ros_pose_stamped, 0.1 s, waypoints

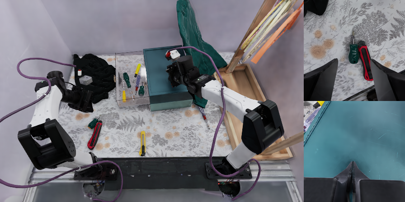R 412 -52 183, 73 44 -52, 53 -85 2, 0. L 280 358 131, 36 -33 -87, -43 -89 16, 57. Camera -129 21 853, 52 2 -85, -1 -100 -3
right_pose: {position: {x: 0.4125, y: -0.0516, z: 0.1828}, orientation: {x: -0.838, y: -0.244, z: -0.472, w: 0.125}}
right_gripper: {position: 0.0000}
left_pose: {position: {x: 0.2797, y: 0.3585, z: 0.1312}, orientation: {x: 0.948, y: -0.197, z: 0.215, w: 0.130}}
left_gripper: {position: 0.0566}

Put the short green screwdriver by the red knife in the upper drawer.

right_pose: {position: {x: 0.3994, y: -0.0570, z: 0.1563}, orientation: {x: -0.863, y: -0.252, z: -0.423, w: 0.115}}
left_pose: {position: {x: 0.2500, y: 0.3614, z: 0.1196}, orientation: {x: 0.944, y: -0.214, z: 0.189, w: 0.168}}
left_gripper: {position: 0.0570}
